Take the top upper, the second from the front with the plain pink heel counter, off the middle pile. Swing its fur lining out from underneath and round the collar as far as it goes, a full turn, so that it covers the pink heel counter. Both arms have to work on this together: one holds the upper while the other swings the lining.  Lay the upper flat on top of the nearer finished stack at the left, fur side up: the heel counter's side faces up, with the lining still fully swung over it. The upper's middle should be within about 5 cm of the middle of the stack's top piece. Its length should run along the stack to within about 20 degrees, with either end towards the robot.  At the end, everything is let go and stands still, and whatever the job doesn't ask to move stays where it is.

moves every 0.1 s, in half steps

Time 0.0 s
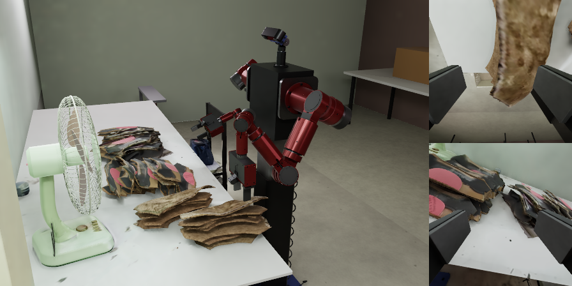C521 R474689802412538471458470586078e600656844 L527680592503600503466498594077e569659592

R500500500458518485467 L500500500501548503473
R500500500416536473467 L500500500503596503473
R500498500409540470484 L502500494501602503488
R500498500407540470500 L502498494501602504500e526464433
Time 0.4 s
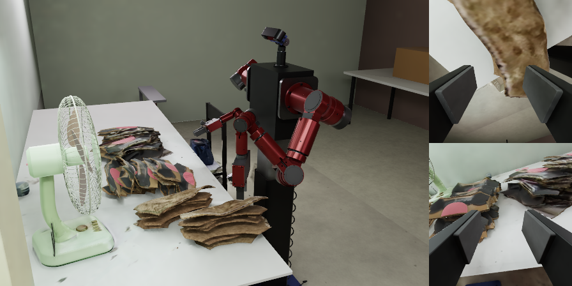C521 R474690803412538470483533593047e602657837 L526680593503600504534495594052e572656584

R498496499407540470500 L503498492501602504500e524460436
R498498499409540470500 L504500489499602502500
R498498499409540470500 L502500494501602503500
R500498500407540470500e502504471 L501498496501602503500
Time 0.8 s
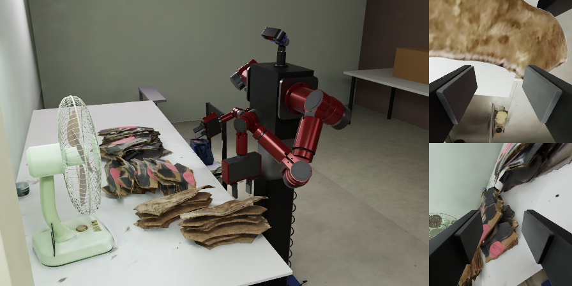C521 R474690802412538470522586546046e604658828 L527681592503600504592496539052e576649573

R498496499407540470500e502502471 L502498494501602504500
R500498500409540468500 L499498496502602505500
R497496501416538473500 L489498496497554508500
R500500500424532475500 L477496498493506513500
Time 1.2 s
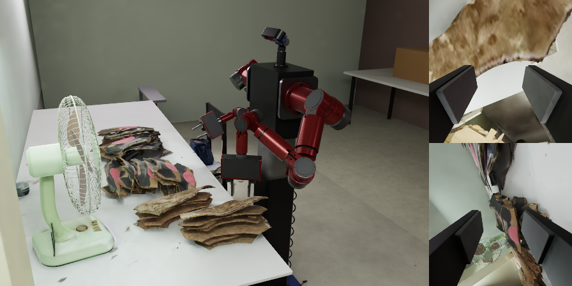C521 R474690802412538471546584472046e604659824 L525680592499600502599501485052e578644569

R500498500445524483500 L480498502495500509500
R500498500447524482500 L480498503495500509500
R500500500428530475500 L473496503495500515500
R500500500445522483500 L480498502496500511500
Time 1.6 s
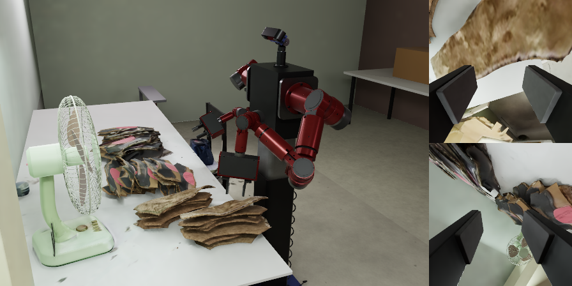C521 R474690802412538470547553429046e604659825 L520679592491600498598509485052e577645570

R499500502445524483500 L480498502495500509500
R500500500428532475500 L473496503493500513500
R500498500445524481500 L480498503496500511500
R500498500445522483500 L480498502497498509500
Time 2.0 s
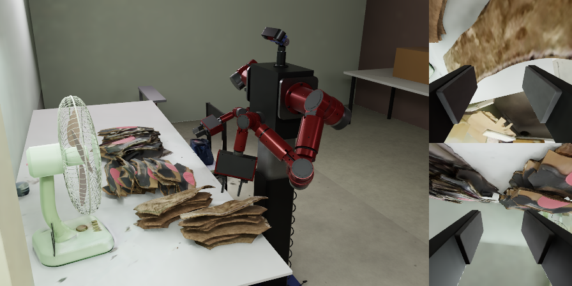C521 R474690802412538471534506406046e604659824 L515679593482598494597517485052e577646571

R500500500429530477500 L474496502493498513500
R500500500445524481500 L480496503496500511500
R498500499445524481500 L480498503497500509500
R500500500430530476500 L474498502493500513500
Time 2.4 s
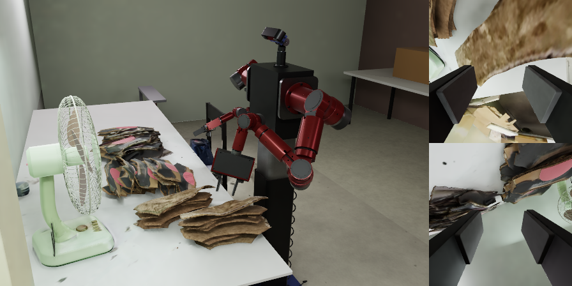C521 R474690802412538471510455411046e604659824 L510678593474596490596525484052e577646571

R500498500445524483500 L480498503496500511500
R501500498445524483500 L482498502496500511500
R500500500428532475500 L477496500493500513500e507438456
R500498500445524481500e499500510 L482496498494498511500
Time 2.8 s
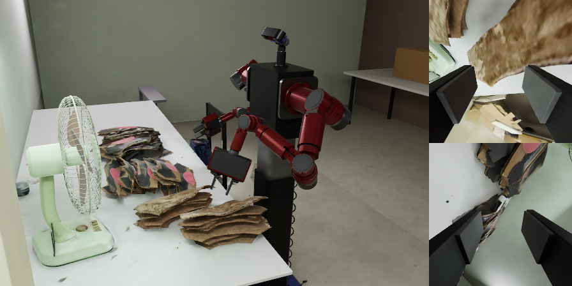C521 R474690802412538471483419444046e604659825 L505678595466593487593532484052e577640566

R491498488478500501500 L482492490492498512500e505452474
R484500480493486513500 L477494500493500513500e500474487
R486502485499486510500 L482492492492500510500e497502503
R487500483499488510500 L478498503496500511500
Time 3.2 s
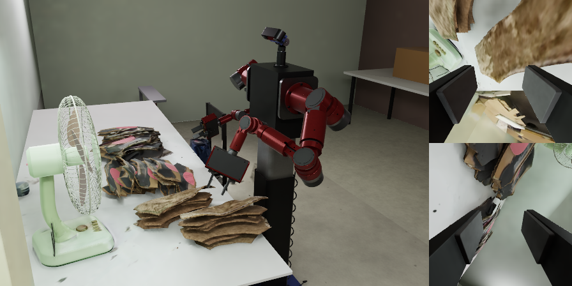C521 R471689799412530463492414449046e600660835 L500677594457589483590540483052e578634563

R485498478497486514500 L475496500493498513500e495528515
R487500483498486512500 L480498503495500509500e495536520
R487500483498486512500 L480500508497500509500
R484500480495486513500 L475498504495500513500
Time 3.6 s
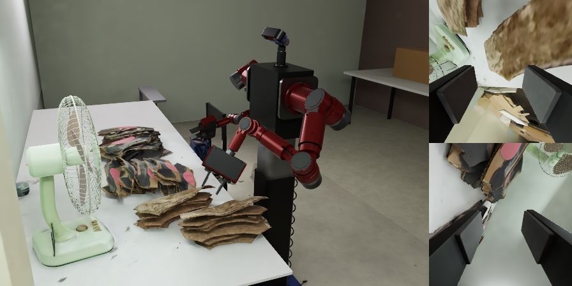C521 R468689795414520453506412452046e593662845 L495676594450584479586547481052e577639566

R487502483496488511500 L480500503496500511500e500542523
R485500482496486511500 L480498503496500511500e498550531
R485500478493484513500 L475500510496500511500
R487500483496486511500 L482500504497498509500
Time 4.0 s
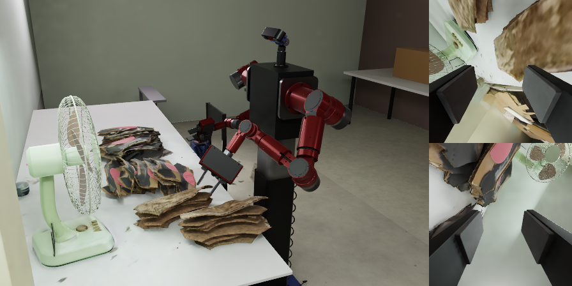C521 R465689791418510444519411458046e584664855 L490675595443578475582554480052e576646571

R482504492499490502500 L488498504498500506500
R475504498501490496500 L491500501498500506500e500534525
R473500499501490496500 L489498500498500506500e502540530
R473502499501490496500 L489502507499500504500
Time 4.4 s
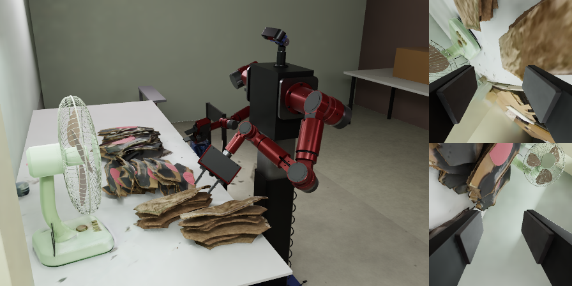C521 R460690790422511438519411459046e574664863 L488675595440575474580557479052e576652575

R473502499501490496500 L489498502498500506500
R472502501501490496500 L490500503498500506500
R477502500501492498500 L493500502e501524522
R477504498501492498500 L491500501499500504500e502528524
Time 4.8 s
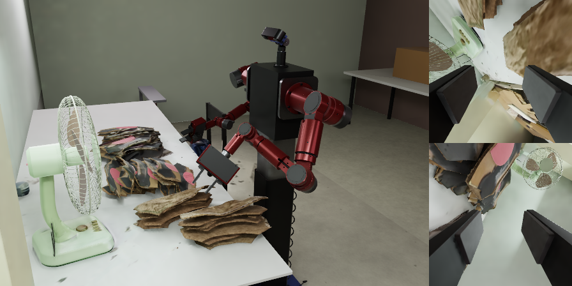C521 R454691790427514433519410461046e563662869 L486675595437573472578559478052e576654577

R475506498499492496500 L490500505500500506500
R473504499501490496500 L491500501498500506500
R473504499501490496500 L489500500498500506500
R473506499501490496500 L489498500498500506500e500518519
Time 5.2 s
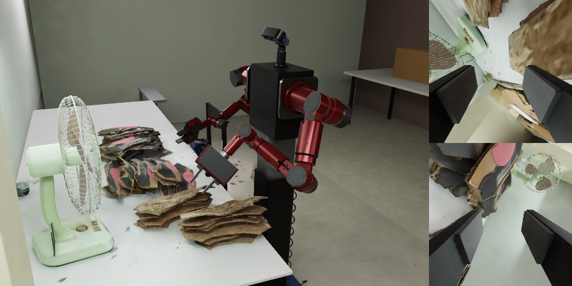C521 R449692789433516428518409462046e552659875 L483674596434569471575562477052e577657579

R473506499501490496500 L491498501496500505500e500522523
R478504501501492496500 L492502504
R479504499501494498500 L493500502499500504500
R475508498501492496500 L491498501
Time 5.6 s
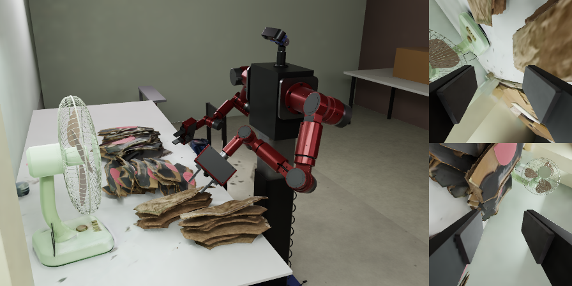C521 R444694789438518424518409464046e541655878 L481674596432567470573564476052e577660582

R473508497501490496500 L489500502499500504500
R473508499501490496500 L489496502497498508500e502516518
R473510499501490496500 L491498501498498506500e503520520
R473508499501490496500 L490502503499500504500
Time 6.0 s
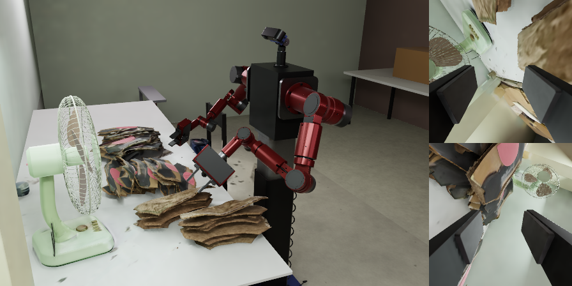C521 R439696788444520419517408465046e530651878 L479674596429563468571566476051e577662585

R477506498501494498500 L491500501
R480508497503494499500 L491498501499500504500
R480514495501490496500 L489496500497500508500
R476514496501490496500 L491500501498500506500e505514515
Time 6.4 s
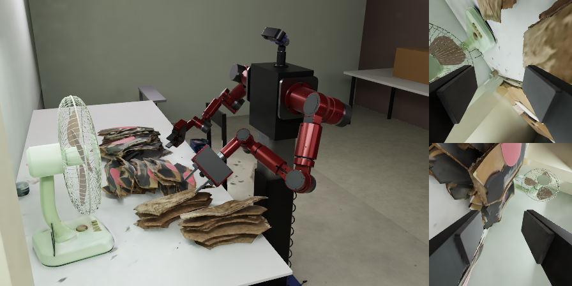C521 R435699787450522416516407466046e522649876 L477673596427560467568569474051e577663586

R476514496501492496500 L491500501499500504500e504516518
R479514495499492496500 L490500503498500506500
R479514495499492496500 L491500501
R480512495501492496500 L494500500499500504500
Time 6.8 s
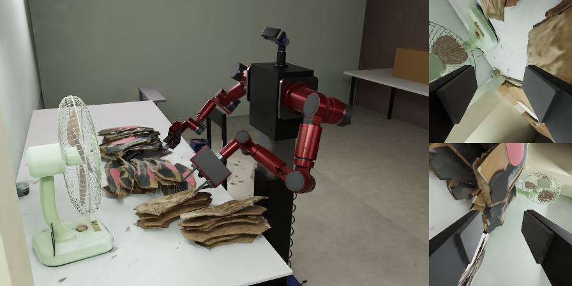C521 R430702787456524413515407467046e514649872 L475673597425557467566571473051e578665588

R489506496 L496498501
R493508495500498500500 L496500501
R496514494501496498500 L494498500499500504500
R496514494501494496500 L494498500e504510514
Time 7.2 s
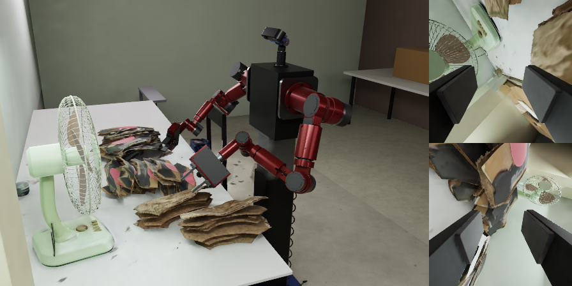C521 R429704786460525412515407467046e511650869 L474673597424555466564572473051e578665589

R494510494 L496500501e501510515
R494510494501496498500 L495500502499500502500
R498510495 L496498501
R495508496501496498500 L496500501499500502500
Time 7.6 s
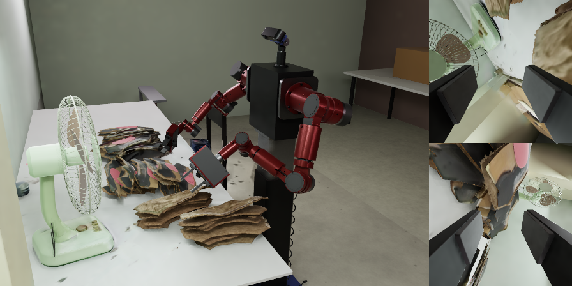C521 R428706785463526411514407467046e508651866 L473673597423554466563572472051e578666590

R497508497 L496498501
R495508496498498499500 L498500499499500502500
R498506495499496497500 L498500499
R499506497 L498500499499498502500
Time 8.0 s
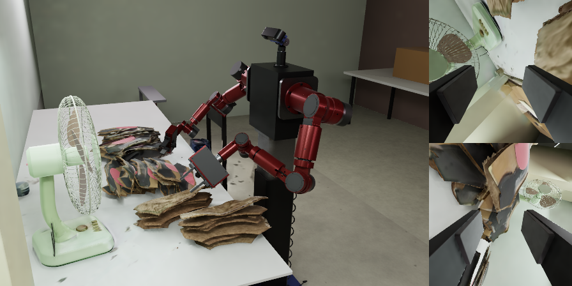C521 R427708784465526410514406468046e506652864 L472673597422553465562573472051e578667591

R498504499 L497498501
R499506497 L497500501
R499506497500498500500 L496500499499500502500
R499504497 Le503508510
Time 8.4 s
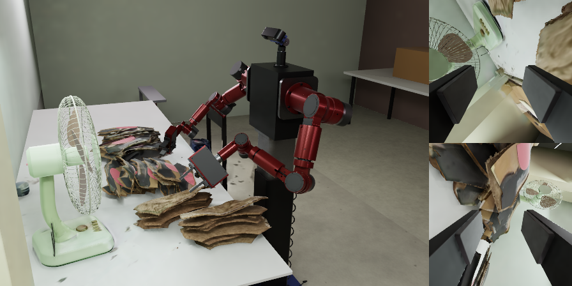C521 R427709784466526410514406468046e505652862 L472673597422552465562574472051e578667591

R497504497501498498500 L498498499e502508511
R499504497 L497498501499500502500
R499504497500498500500
R499504497 L498500499
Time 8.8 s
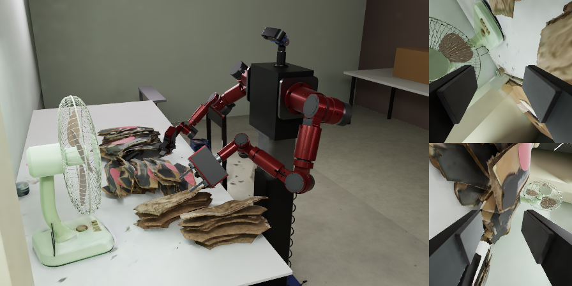C521 R427710784467526409514406468046e504653861 L472673597422552465561574472051e579668592

R499504497501498498500
R499504497 L498500499499500502500
R497504497 L497500501
R499504497498498499500 L498500499
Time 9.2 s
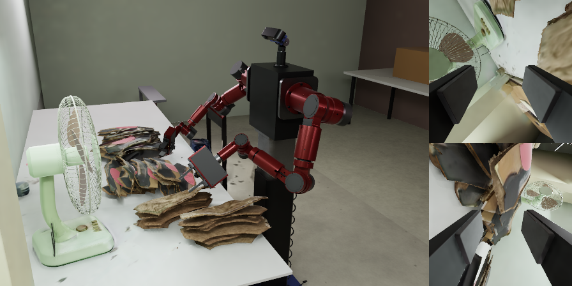C521 R426710783468526409513406468046e503653859 L471673597421551465561574472051e579668592

hold
hold
hold
hold
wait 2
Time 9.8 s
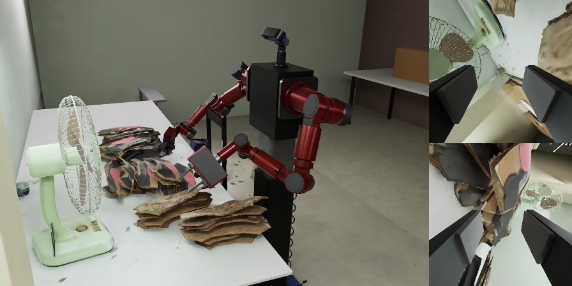C521 R426711783469526409513406469046e503654858 L471672597421551465561574472051e579668592

R500506489502498501485 L501498504502502501500
R499512478502496501485 L504496508504504501500
R498514474499496502495 L504494508504504499500
R498514474501496503500 L504494508505504498500
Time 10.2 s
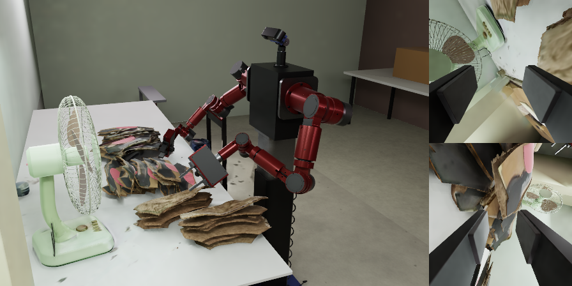C521 R426713779471526408515406468032e501656854 L472672599421552469560575472051e579668592

R498514474 L504492508504504499500
R498510480499496502500 L502494505504504501500
R501510479 L505494510506506500500
R502512475 L508492513507508498500
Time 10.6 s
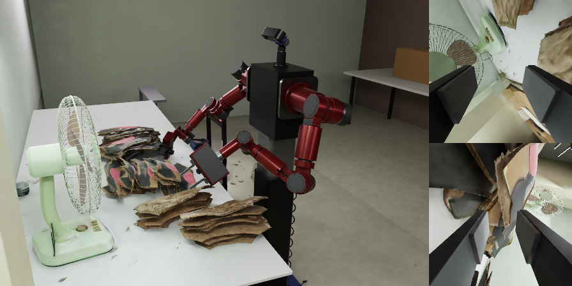C521 R426715774472526408516407468032e500658848 L473670601419553474559576473051e580667590

R503512473 L506490513509508499500
R501508485 L502494507505504498500
R504504482 L504492508505506498500
R506504477 L507488517511510500500
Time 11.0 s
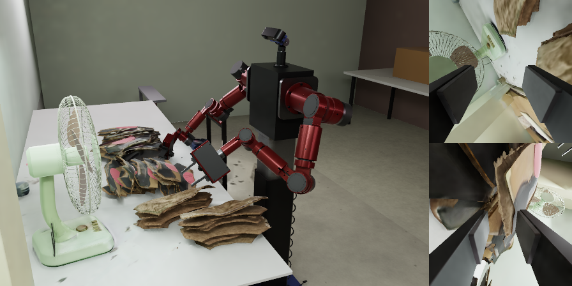C521 R426717770472526408516407468032e500659846 L474668603419556482559577475051e580666589

R505502479 L506488513509508499500
R506500477 L507488515509508499500
R507500473 L510484520511510498500
R505500485 L507490511507508498500e502474463
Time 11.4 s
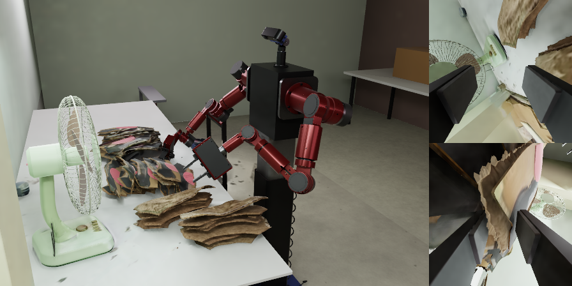C521 R427717765472526408516407468032e500660846 L475666607419558492558578477051e580662584

R506492496497500501486 L505488510508508501500e506384375
R506484502494500504486 L510486514511510498500
R507478505492498506490 L513486498503510497500
R508476503492498506491 L508486503504508499500
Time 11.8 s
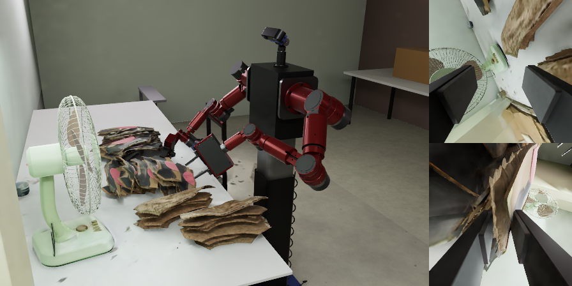C521 R429713765473521406520406473020e501660847 L477663612419559503557579480051e581639563

R507476505492500506493 L506488506507508498500
R507476505491498507491 L507488511507508498500
R508476503491498507492 L507490509507506498500
R508476501491498507494 L507490511507508498500
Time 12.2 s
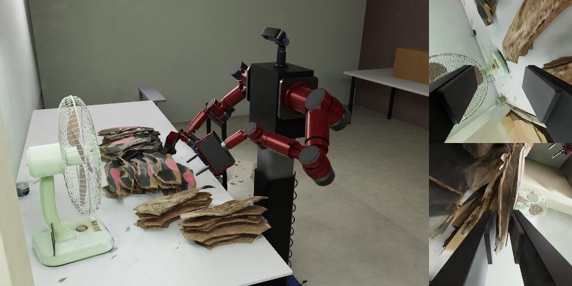C521 R430708766473513405525405480015e503660849 L479661614421560512557580481051e583630559

R506484502494498504495 L504492506504506499500
R506484500494498504494 L504494506504504499500
R509476499492498506495 L506492513509506499500
R508476501492498506500 L506490513509508499500
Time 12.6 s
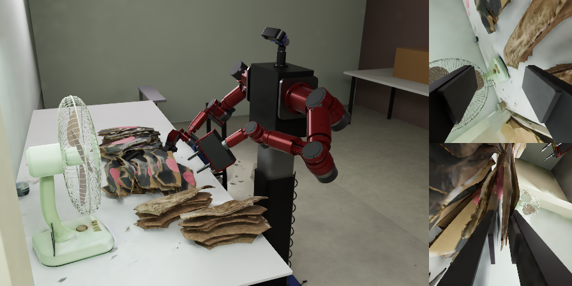C521 R432703766474506404529405486011e503660850 L480660617422559520557580483051e584625557

R506484502496498505500 L504494506504504499500
R506484500496498505490 L505492510507506498500
R509476499492496506490 L508488520511510498500
R504484499494498504492 L505490510506506500500
